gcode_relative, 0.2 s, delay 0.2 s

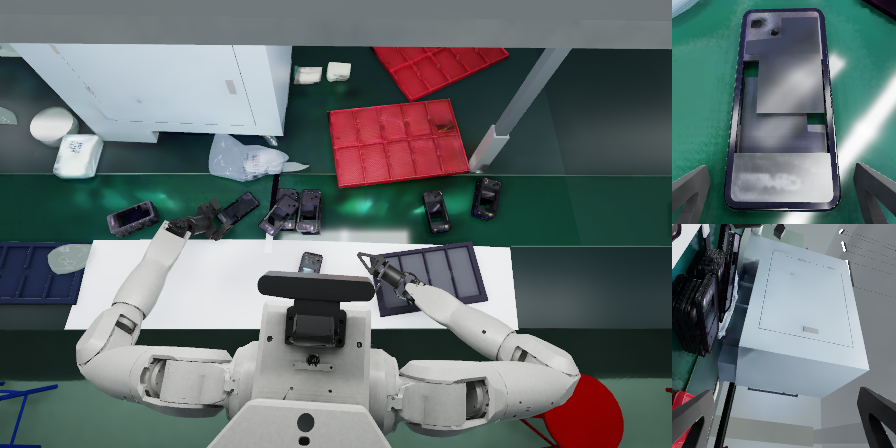R 400 -105 157, 50 87 6, -25 7 97, 89. L 551 409 20, 52 -48 -71, -71 -71 -3, 89. Camera 21 -26 1413, 36 1 -93, 6 -100 2

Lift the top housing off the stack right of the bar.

T1 G91 G1 X0.0 Y0.0 Z0.0 A0.0 B0.0 C0.0 S89.6
T2 G91 G1 X-1.8 Y3.4 Z9.1 A0.1 B-0.1 C0.5 S89.6
